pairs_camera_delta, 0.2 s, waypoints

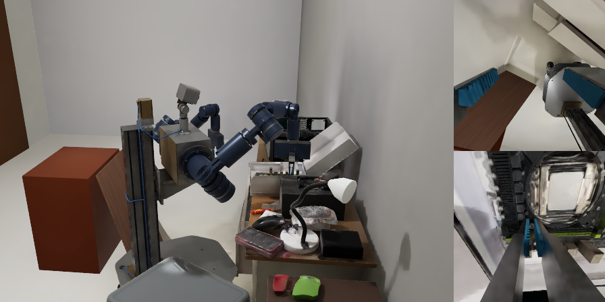R 296 108 1940, 1 94 34, -99 -5 15, 7. L -67 34 2600, 1 94 35, 39 32 -87, 92. Base. Camera 817, 0 -94 -34

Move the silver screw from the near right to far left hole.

R: position x=+0 y=+0 z=+0 rotation rx=+0.0 ry=-1.5 rz=-0.6 grip=-6 | L: position x=+0 y=+0 z=+0 | base forward=+0 left=+0 turn_left=+0.0
